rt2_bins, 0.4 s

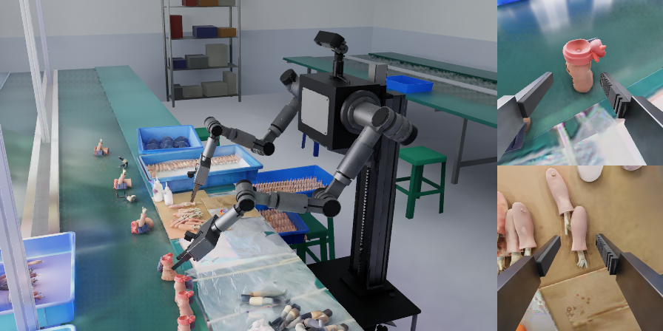R 524 -227 44, 33 -11 -94, -29 -96 0, 41. L 695 273 53, 64 -33 -70, -46 -89 0, 53. Camera 943 1614 869, -32 -88 -34, -94 34 0

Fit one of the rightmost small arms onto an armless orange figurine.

0 131 127 113 128 128 128 141 139 123 116 128 128 128 111
